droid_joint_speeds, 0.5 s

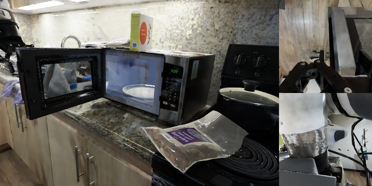R joints 40 11 8 -104 -29 95 133, 444 315 211, 13 -51 -85, 97 25 0, 62. Camera 333 -433 336, 65 70 -29, 74 -67 5

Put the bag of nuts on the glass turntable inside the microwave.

[0.00, -0.01, 0.01, 0.02, 0.01, -0.02, -0.01, 0.29]
